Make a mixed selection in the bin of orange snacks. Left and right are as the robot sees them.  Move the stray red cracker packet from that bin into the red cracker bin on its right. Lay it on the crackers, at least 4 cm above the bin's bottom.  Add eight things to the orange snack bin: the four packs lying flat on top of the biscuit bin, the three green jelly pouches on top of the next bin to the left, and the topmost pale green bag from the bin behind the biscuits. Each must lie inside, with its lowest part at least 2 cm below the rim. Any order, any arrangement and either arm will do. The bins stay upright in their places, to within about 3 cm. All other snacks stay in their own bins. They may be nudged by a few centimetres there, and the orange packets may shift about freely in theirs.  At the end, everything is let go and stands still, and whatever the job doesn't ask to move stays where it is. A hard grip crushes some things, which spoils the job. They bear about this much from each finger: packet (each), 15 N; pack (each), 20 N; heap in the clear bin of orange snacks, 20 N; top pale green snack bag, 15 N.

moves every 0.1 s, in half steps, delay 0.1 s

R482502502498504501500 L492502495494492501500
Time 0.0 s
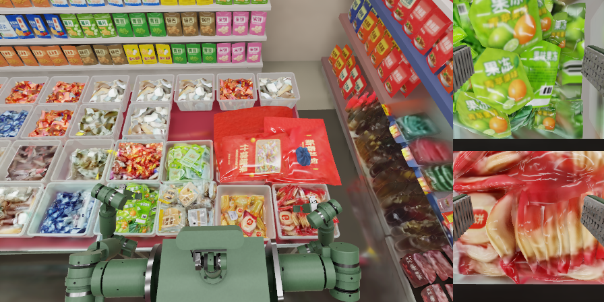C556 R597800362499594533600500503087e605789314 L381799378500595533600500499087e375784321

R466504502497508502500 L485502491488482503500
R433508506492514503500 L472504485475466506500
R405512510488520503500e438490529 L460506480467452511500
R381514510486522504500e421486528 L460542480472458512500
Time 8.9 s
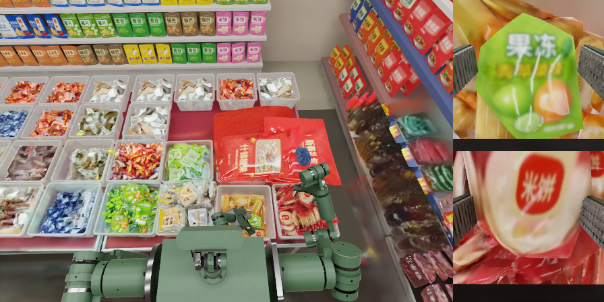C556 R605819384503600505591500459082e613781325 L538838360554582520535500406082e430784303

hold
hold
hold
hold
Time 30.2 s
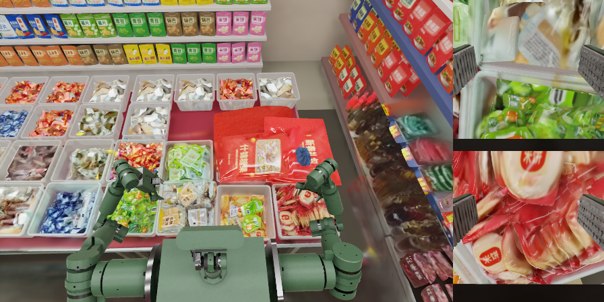C556 R603798376503600505591500459082e619771334 L415801388523596512511510401083e366770334

L360508517501512521500
L385538513501508516500
L414566509502504511500
L449564501
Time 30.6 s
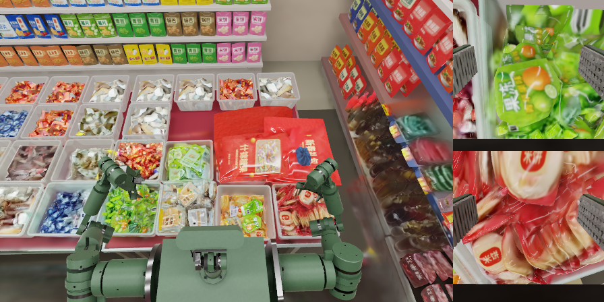C556 R603798376503600505591500459082e619771334 L389807392512598512502512401083e353767330

L478550499
L493526500
L498506497
hold
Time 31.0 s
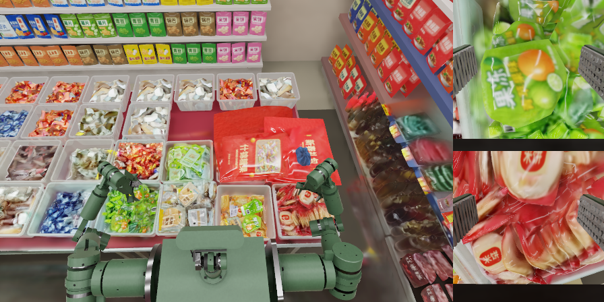C556 R603798376503600505591500459082e619771334 L384815392511599512502512401083e349770324

hold
hold
L500520500499500503500
L500538500499500506500
L500544500
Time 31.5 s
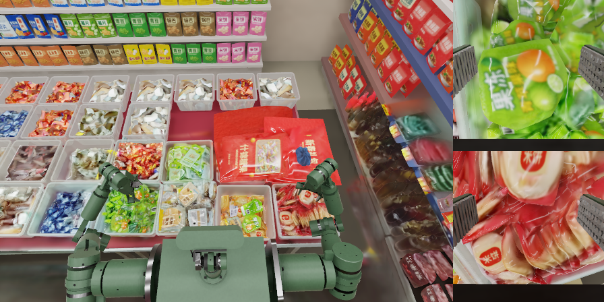C556 R603798376503600505591500459082e619771334 L384818392509599512501512401083e349770324

L501546502500500504500
L503542501
L503538501
L494522487
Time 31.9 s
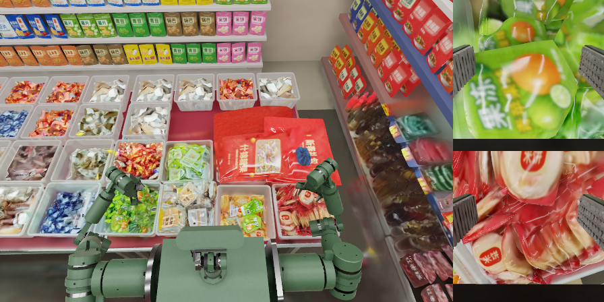C556 R603798376503600505591500459082e619771334 L385826393507599513501513401085e350773321

L486510473
L500500500500500500500
L500500500
L498500497
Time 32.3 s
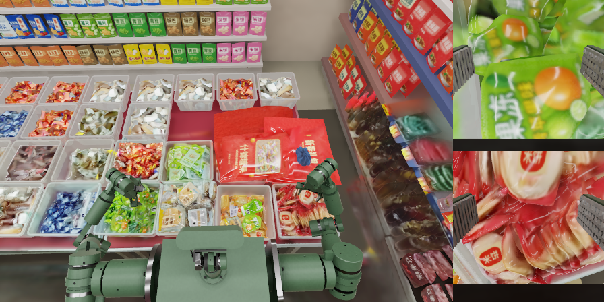C556 R603798376503600505591500459082e619771334 L384827392507599513501513401086e350774320

L497504495
hold
hold
L499480498
L497462499
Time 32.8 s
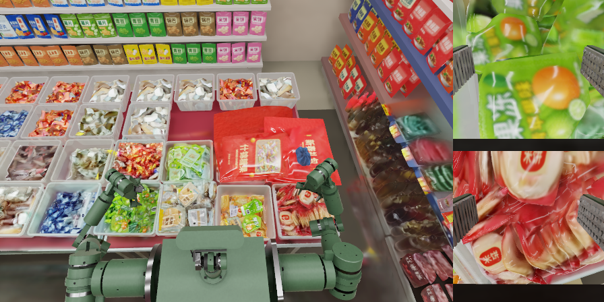C556 R603798376503600505591500459082e619771334 L384827391507599513501513401086e349774320

L496456505502488499500
L492456505504474500500
L488470507510454496500
L485484510513436494500
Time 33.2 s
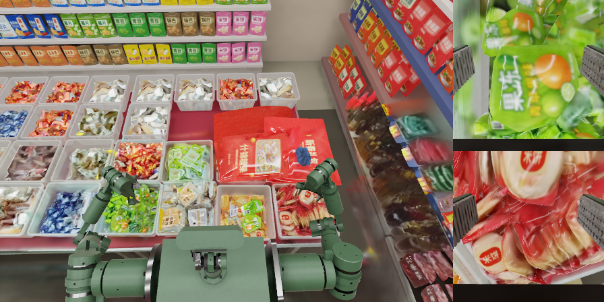C556 R603798376503600505591500459082e619771334 L382818392505599516516515402086e350773321

L482490509514428492500
L482490509516426488500
L484490508517426485500
L484490508517428482500
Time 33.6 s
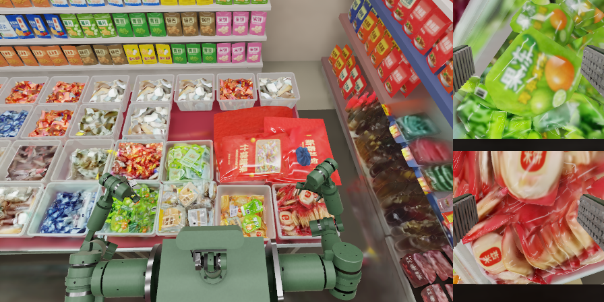C556 R603798376503600505591500459082e619771334 L377815394500596529566522428086e357780316

L484492508517434482500
L485492507515440483500
L490494504510456486500
L495496503508472490500
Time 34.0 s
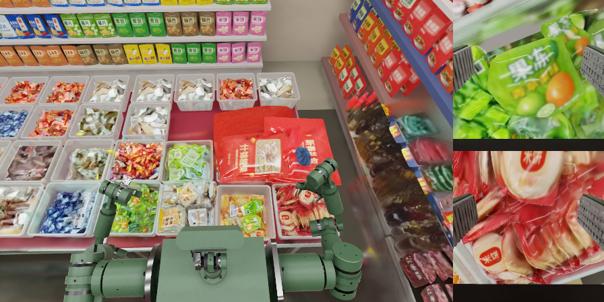C556 R603798376503600505591500459082e619771334 L374813396495592539593518469086e365786311

L497498502504488495500
hold
hold
hold
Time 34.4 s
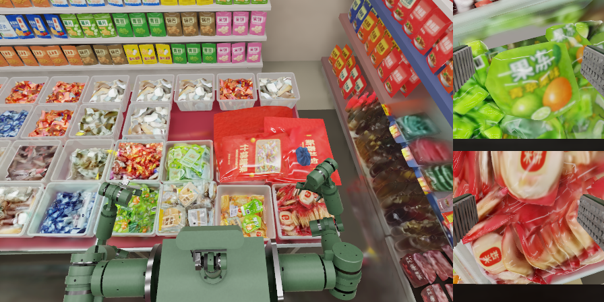C556 R603798376503600505591500459082e619771334 L373813396495591541596515478086e367788310

hold
L501522502494500501500
L501544502488502503500
L499550506489502502500
L497550511492500503500
L498540508
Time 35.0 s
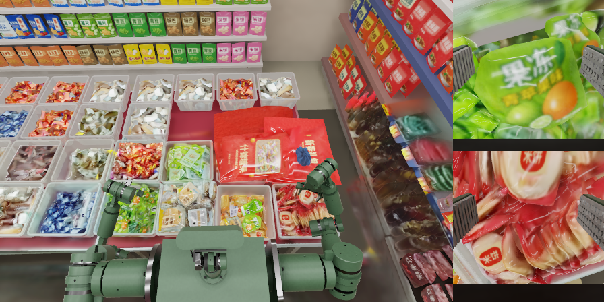C556 R603798376503600505591500459082e619771334 L373822397494593535596516476086e367788310

L500530507
L499516503500500500495
L500504500500500500495
L500500500500500500495
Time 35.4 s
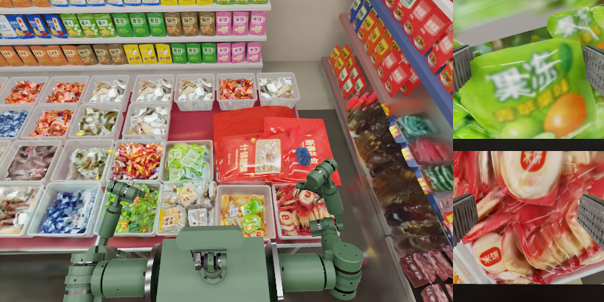C556 R603798376503600505591500459082e619771334 L373827398493594534596516476083e367788309

L500500500500500500495
L500500500500500500495
L500500500500500500495
L500500500500500500495
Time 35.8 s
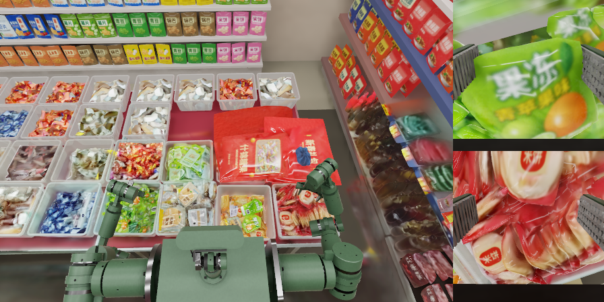C556 R603798376503600505591500459082e619771334 L373827398493594534596516476078e367788309

L500500500500500500495
L500500500500500500495
L500500500500500500495
L500500500500500500495
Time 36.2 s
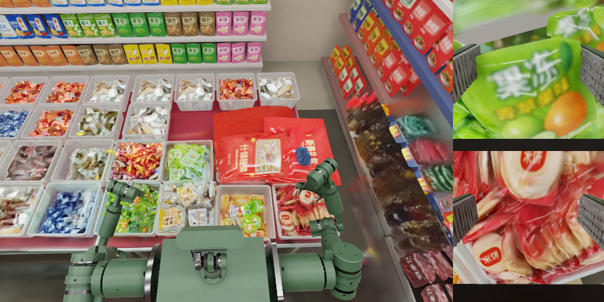C556 R603798376503600505591500459082e619771334 L373827398493594534596516476076e367788309

L501486497500500500494
L501472497500502500504
L506444501499504498500
L508422502499508498500
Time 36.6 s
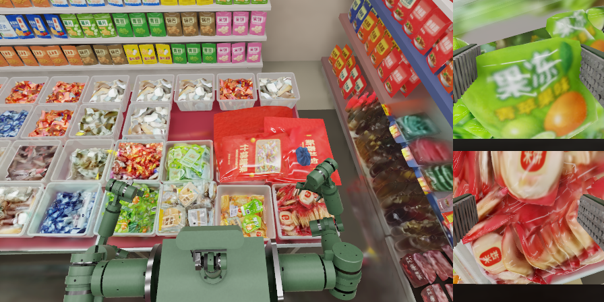C556 R603798376503600505591500459082e619771334 L373822398493594533596515475075e367786313

L520392506499512498500
L531374504498516497500
L575402500500520496500
L614438495499522494500
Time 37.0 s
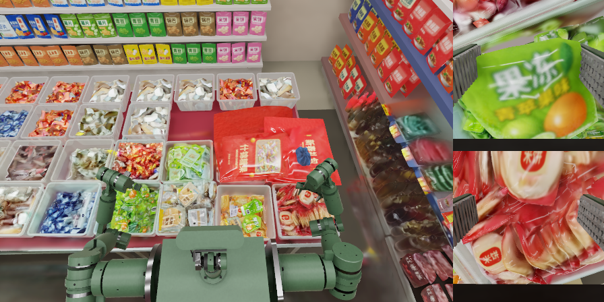C556 R603798376503600505591500459082e619771334 L380801397499595531593513465075e370778327

L634472487497524495500
L640494486497522495500
L641502485499522494500
L640502483499522494500
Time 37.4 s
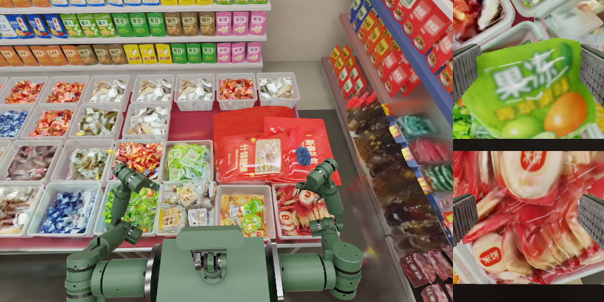C556 R603798376503600505591500459082e619771334 L408795395508595529586508449075e384775334

L639504481499522494500
L640504483499522494500
L640504483499522494500
L639502484500522496500
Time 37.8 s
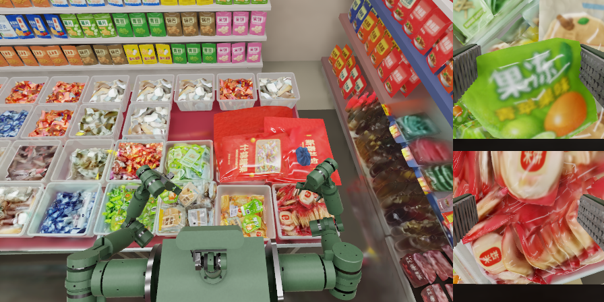C556 R603798376503600505591500459082e619771334 L439796391517595526577504436075e398774335

L638502483501522494500
L639502481500522493500
L639504481500522493500
L638502483501522494500
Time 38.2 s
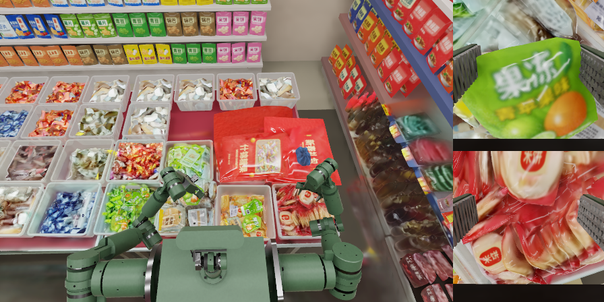C556 R603798376503600505591500459082e619771334 L469797388525594523565501424075e411771335

L638502483503522493500
L638502483503522493500
L637512481503522493500
L636518484503520493500
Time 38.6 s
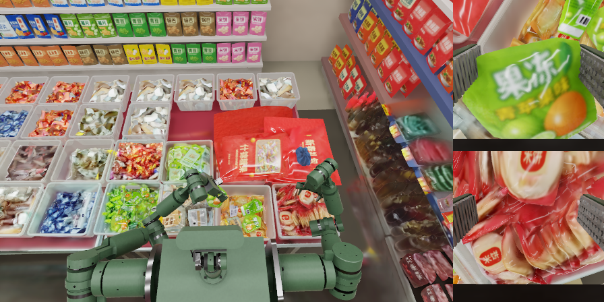C556 R603798376503600505591500459082e619771334 L499798384533592520551500414075e422766334

L609560486502514496500e525488494
L584596490502510496500e509508488
L549618495
L526624496
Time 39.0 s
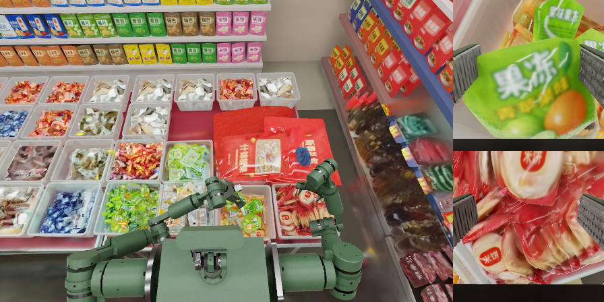C556 R603798376503600505591500459082e619771334 L521813382539590518543500410075e428765332

L512600497
L508572497
L506552499e514512477
L504540500e516512476
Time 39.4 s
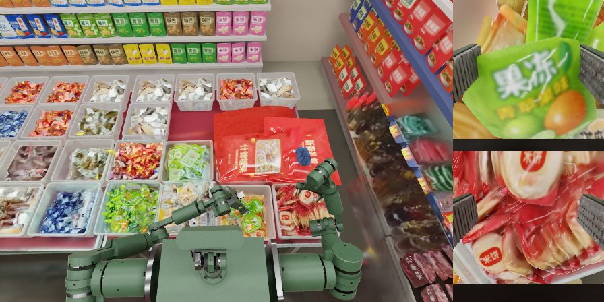C556 R603798376503600505591500459082e619771334 L524832382539590518542500409075e428769328

L505520497498500501514
L501506497498500501510
L500500500500500500508
hold
